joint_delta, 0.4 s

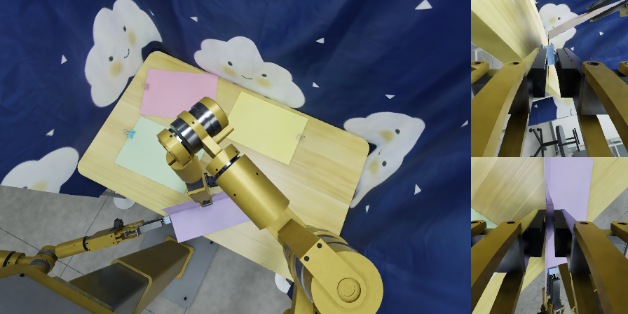R joints 8 89 0 -55 100 103 117, 351 -140 158, -10 -9 -99, -73 -67 14, 9. L joints -41 -94 144 -98 -14 -28 -18, 200 -11 37, 66 -75 0, -24 -21 95, 10. Camera 333 -240 893, 22 10 -97, 43 -90 1

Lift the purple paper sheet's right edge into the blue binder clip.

R500500500500500500500495 L478471496512492523501494
